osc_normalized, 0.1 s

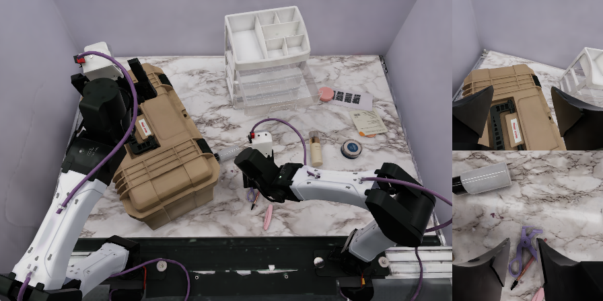R 257 -49 52, 70 14 -70, 17 -98 -2, 38. L 343 264 384, 98 16 -8, 17 -97 18, 87. Camera -165 41 952, 49 -1 -87, -2 -100 0

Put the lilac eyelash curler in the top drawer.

[0.001, 0.003, 0.001, 0.004, 0.003, 0.000, 0.13, 0.000, 0.000, 0.000, 0.000, 0.000, 0.000, -1.00]
